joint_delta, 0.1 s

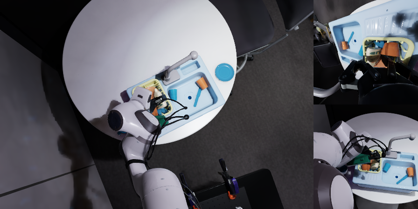R joints 47 40 -35 -103 -16 137 27, 664 91 110, 18 -51 -84, -2 86 -52, 67. Camera 485 161 1145, 16 -6 -99, -33 -94 0

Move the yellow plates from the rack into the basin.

R490510504495496529487499
